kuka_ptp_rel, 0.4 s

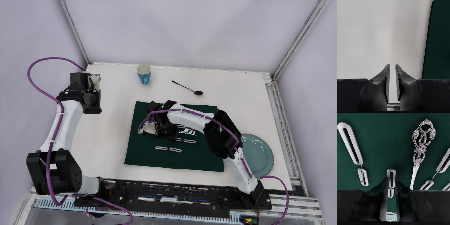R joints 50 131 103 -62 2 -36, 278 0 25, 3 0 -100, 100 -4 3, 12. L joints 6 80 70 -45 3 5, 333 337 180, 56 0 -83, 1 -100 0, 11. Camera -162 28 930, 55 0 -84, 1 -100 1

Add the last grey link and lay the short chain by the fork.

R: PTP_REL {A1 0.44, A2 1.17, A3 1.84, A4 -0.68, A5 0.00, A6 0.42}
R: GRIP(5.3)
L: GRIP(10.0)
